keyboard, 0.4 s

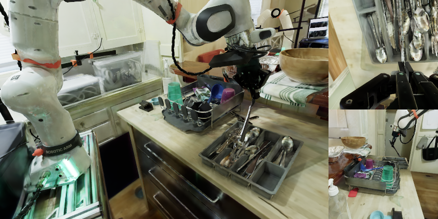R 288 257 573, 29 95 -11, -49 24 84, 2. Camera 495, -4 44 90, 100 10 0

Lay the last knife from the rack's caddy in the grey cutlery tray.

> a7 f50 s25 k5 q6 j4 x2
